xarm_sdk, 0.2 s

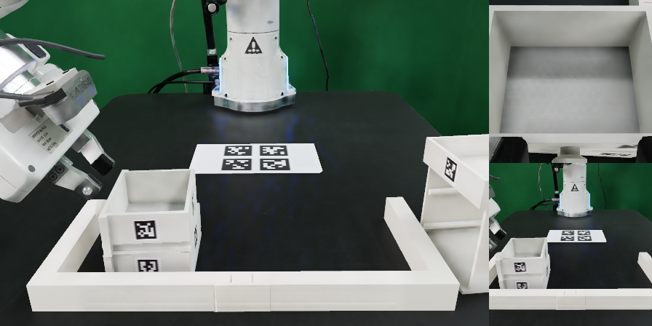R 592 -178 109, -1 67 -74, 100 2 1, 39. Camera 1018 -33 296, -92 1 -39, 2 100 -2
arm.set_servo_cartesian([592.3, -177.9, 108.6, 179.3, -42.3, 91.9])
arm.set_gripper_position(415)

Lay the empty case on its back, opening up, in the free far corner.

arm.set_servo_cartesian([582.5, -131.0, 155.6, 179.8, -47.6, 90.7])
arm.set_gripper_position(423)
